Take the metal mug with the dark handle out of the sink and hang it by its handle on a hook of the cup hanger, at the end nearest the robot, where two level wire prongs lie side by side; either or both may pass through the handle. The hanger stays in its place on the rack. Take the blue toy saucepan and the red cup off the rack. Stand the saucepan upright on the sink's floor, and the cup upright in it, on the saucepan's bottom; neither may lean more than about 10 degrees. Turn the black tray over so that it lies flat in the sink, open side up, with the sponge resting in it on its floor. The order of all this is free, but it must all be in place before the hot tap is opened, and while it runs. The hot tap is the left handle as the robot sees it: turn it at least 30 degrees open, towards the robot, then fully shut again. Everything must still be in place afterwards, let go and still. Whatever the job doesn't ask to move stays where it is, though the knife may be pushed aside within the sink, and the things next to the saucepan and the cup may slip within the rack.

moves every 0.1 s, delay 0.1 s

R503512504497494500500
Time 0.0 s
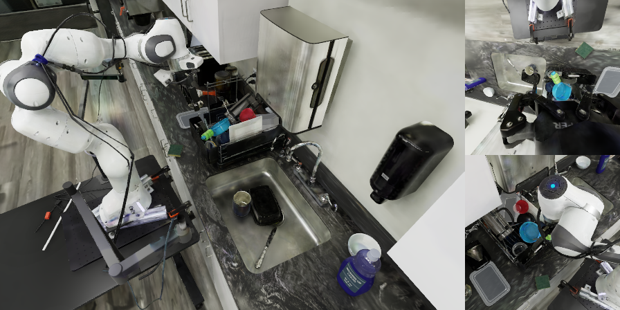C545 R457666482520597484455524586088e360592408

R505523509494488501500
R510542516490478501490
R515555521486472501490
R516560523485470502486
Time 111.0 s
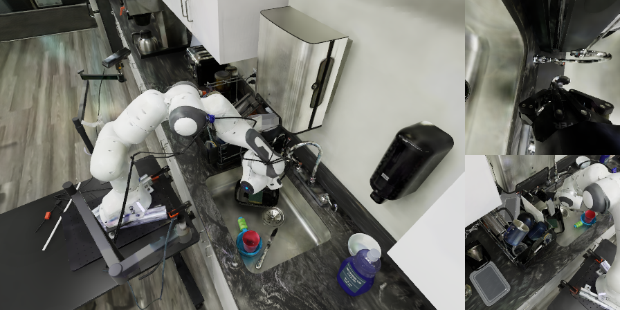C545 R570738484564522574511403520001e459627430

R471491468499501500524
R466487463500500500540
R462484461501500499540
R463484465501499499540
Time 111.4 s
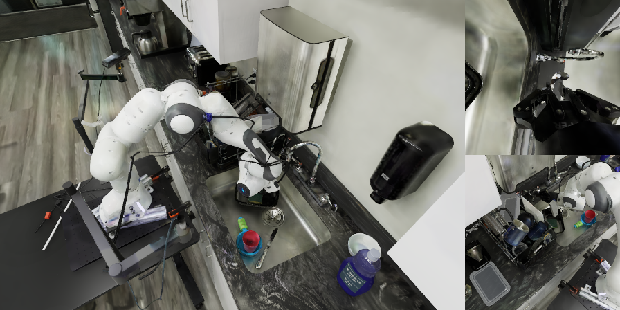C545 R566737477565524572512403521032e458624428

R463486469500498499540
R470489480500497499536
R476491488500497499524
R481493494500497499511
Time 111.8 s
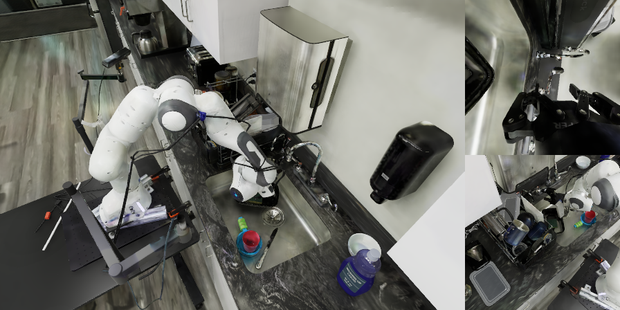C545 R561735469567523571512403520083e455619425

R484495497500496499500
R486496497500496499500
R486496497501496499500
R488496495
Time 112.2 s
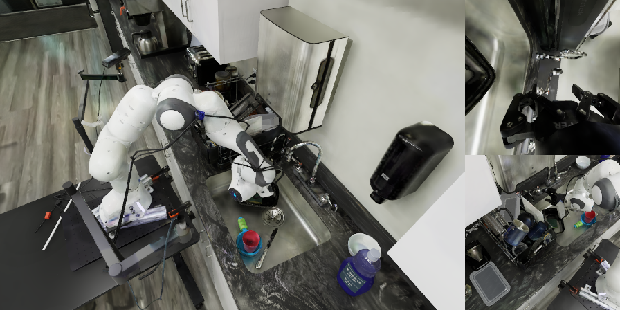C545 R559734469565523572512403521088e454618425

R492496495
R496497496
R499498499
hold
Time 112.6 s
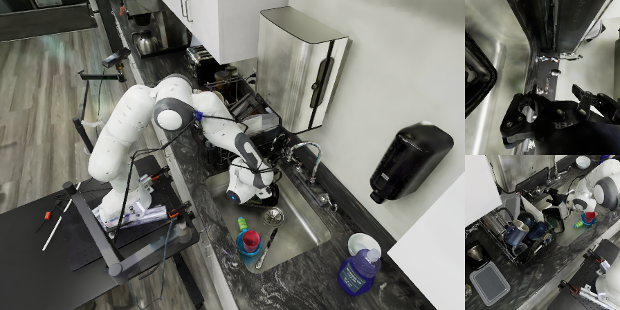C545 R556733468564522573511403520088e453617424

R501501502
R501502502
R501502502
R501502502
R501502502
R501502502
R501502502
R501502502
R501502501
R501502501
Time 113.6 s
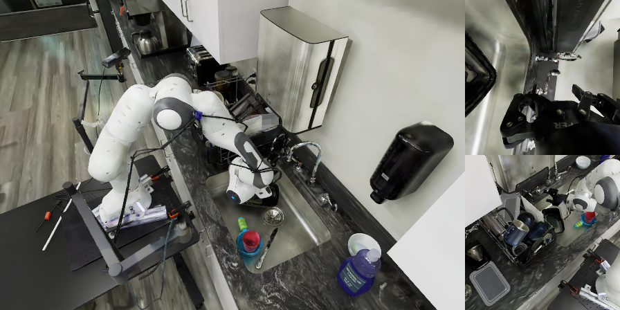C545 R556733468564522573511403520088e453616423

R501502500
R502502500
R502502500
R502502500
R502502500
R502502500
R502501500
R502500500
R502500500
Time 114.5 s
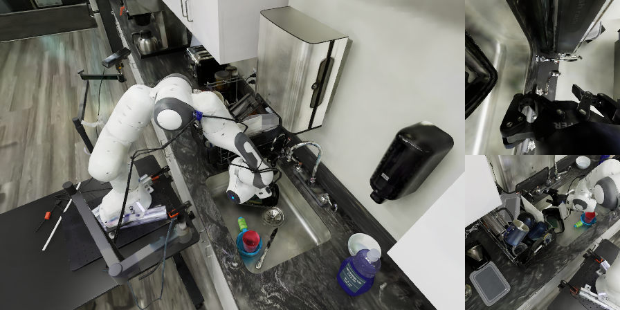C545 R556733468564522574511403520088e453616424

R502500500
R502500500
hold
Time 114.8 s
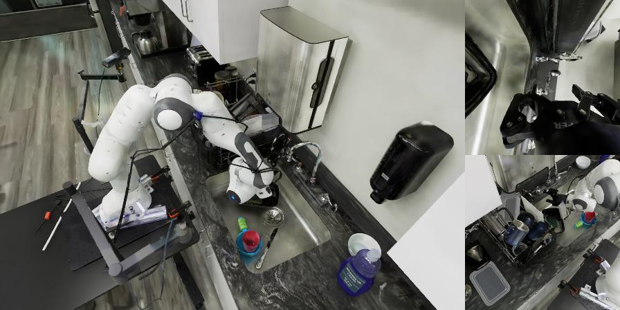C545 R556733468564522574511403520088e453617424

done
